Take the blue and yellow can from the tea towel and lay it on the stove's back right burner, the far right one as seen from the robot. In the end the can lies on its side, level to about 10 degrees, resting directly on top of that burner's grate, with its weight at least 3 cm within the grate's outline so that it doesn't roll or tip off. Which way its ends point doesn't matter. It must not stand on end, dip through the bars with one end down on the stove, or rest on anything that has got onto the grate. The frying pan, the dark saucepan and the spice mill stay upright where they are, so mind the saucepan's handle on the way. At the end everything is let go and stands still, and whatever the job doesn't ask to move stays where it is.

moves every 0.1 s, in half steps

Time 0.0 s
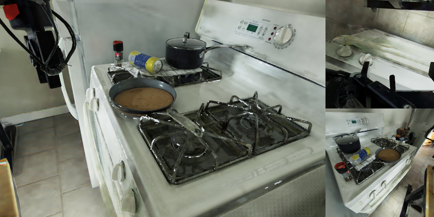C533 R446553349513597478436525572088e371464266

R508496519502508499500
R515490537506518500500
R527484563510530499500
R535478581513538500500
R535478581511538503500
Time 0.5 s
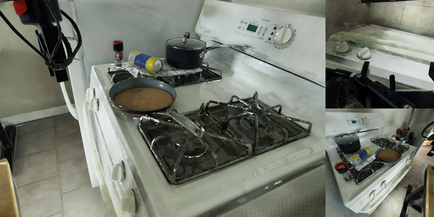C533 R449551356513598483445522580088e373461270

R537480587509540503500
R538480593510542505500
R535482588509538503500
R536484592512540505500
R537484595512542505500
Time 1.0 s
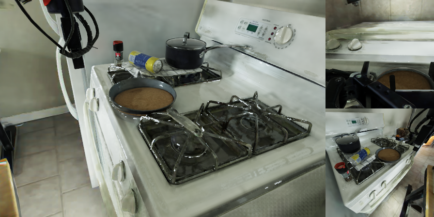C533 R456548370510599487464516592088e381456282

R532484586511538503500
R535484590511540503500
R537484595514542504500
R533486588512538505500
R536486592512540505500
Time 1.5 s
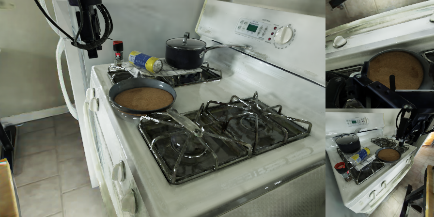C533 R462546384509599493486508599088e390454291

R537488595514542504500
R535488588512538505500
R537490589512538505500
R541490594513540502500
R541490586511538503500
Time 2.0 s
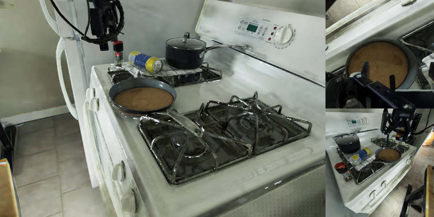C533 R468544399507600501509499600088e400453299

R543492587511538501500
R548492590511540501500
R546494582508538500500
R547496586510538499500
R551498591510540499500
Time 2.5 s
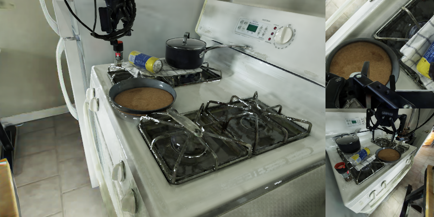C533 R474544414508599507531491595088e410454306

R546498582510536499500
R547500586511538501500
R547500586511538501500
R544500583510536499500
R532500564506526500500
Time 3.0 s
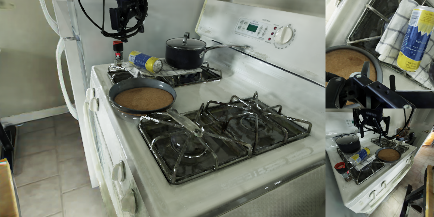C533 R481545427511599512551484585088e421457313

R526500557506522500500
R523500549504520501500
R525498547504520499500
R523498541504518499500
R520498538504516499500
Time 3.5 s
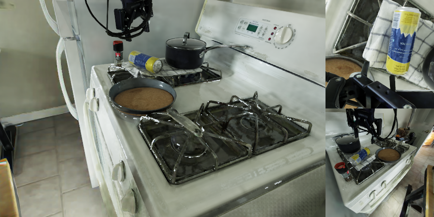C533 R483545434512598514559482578088e426460317

R520498532504514499500
R519498530503512497500
R519498528501512498500
R518498526501512498500
R517496522501510498500
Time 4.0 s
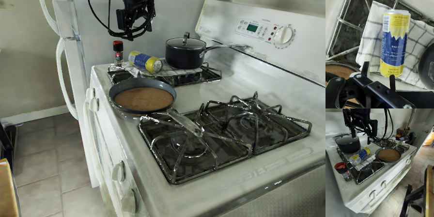C533 R485546438513598516564480574088e428462319

R515496516499508498500
R514496511
R512496507
R512496505
R510494505
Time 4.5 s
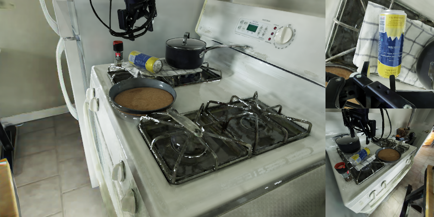C533 R486546439513598516565479573088e429462320

R507496504
R504498501
hold
hold
hold
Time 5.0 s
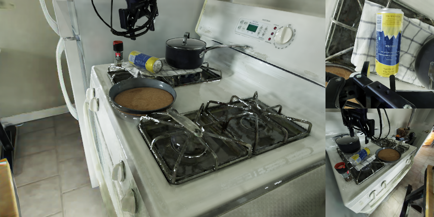C533 R487546440514598515566479572088e430463321

hold
hold
hold
R499528504
R498558509
R500582513502498499500
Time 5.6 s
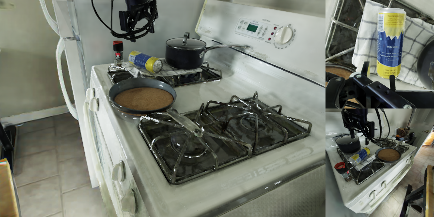C533 R487549440514598514566481573088e431464322

R503598518
R505594517
R507582515
R506566513
R503544510
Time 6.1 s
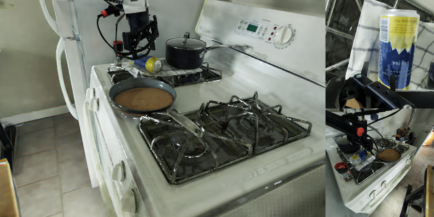C533 R488565443513598513565481573088e436468327

R502534508
R502526506
R502524506
R501524504
R501522504
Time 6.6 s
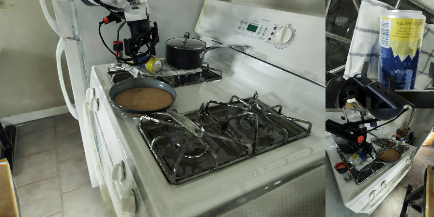C533 R488570444513598513565481573088e438470329

R501522504
R503522503
R501518504
R501512502504500499493
R501508502504500499493
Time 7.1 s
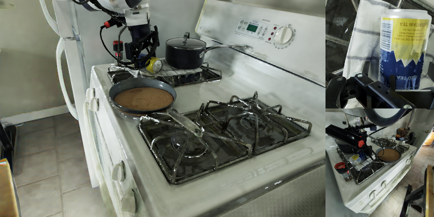C533 R489573444513598513565481573083e439471330

hold
hold
hold
hold
hold
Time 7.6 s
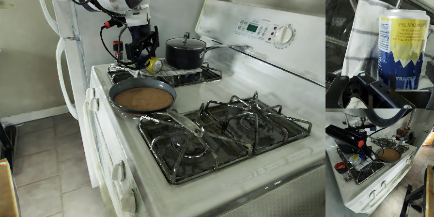C533 R489573445513598514565480573081e439471330

hold
R497500497
R499498496
R499496496500500500460
R499496496500500500460
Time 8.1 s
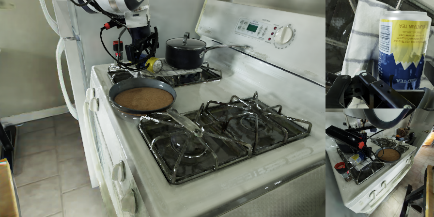C533 R489574445514598515565480573073e439471330

R499496496500500500460
R499496496500500500460
R499496496500500500460
R499496496500500500460
R499496496500500500460
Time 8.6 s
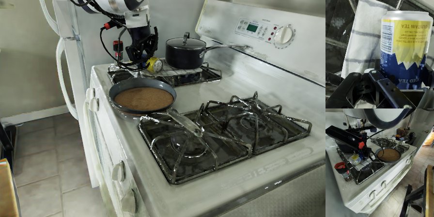C533 R489574445514598515565480573058e439471330

R499496496
R501496496
R501496498
R501496498
R502496499
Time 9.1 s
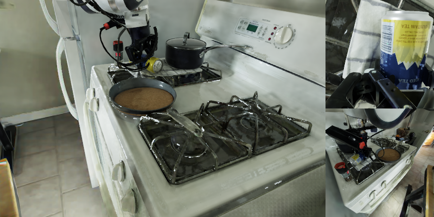C533 R488574444514598515565480573058e438471329

R502496501
R501496502
R501496502
R499496502
R499496502
R499498502
R499498502
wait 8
R495474497
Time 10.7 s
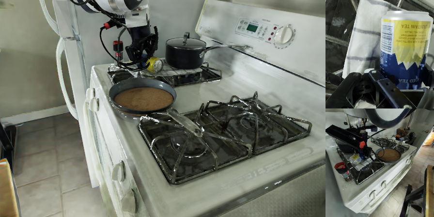C533 R489573444514598515565479573058e438470329

R492448494
R496406480
R499374463
R522362441494488500490
R542364425492480500490
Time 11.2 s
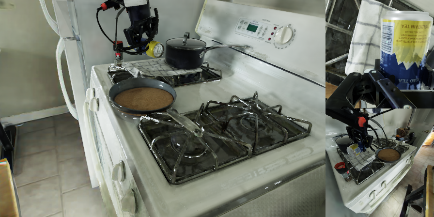C533 R489555440513598517564479574058e433465323

R557400420490474501490
R567436423490474503490
R569464431491474505490
R551484455491480505490
R554492459491480505490
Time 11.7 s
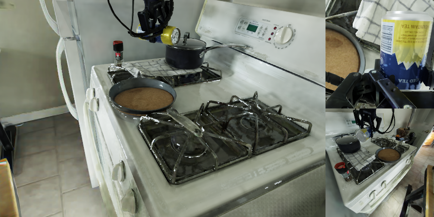C533 R501543427511598514553482583058e431461316

R560494457491478505490
R573496451493476504490
R564498462495482506490
R569502460493482506490
R571504460493480506490
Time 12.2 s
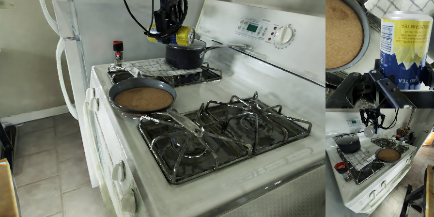C533 R511542418509599512543485589058e433462315

R579506457492476507490
R567506467493482506490
R571506466493482506490
R574506463493480506490
R583506456493476506490
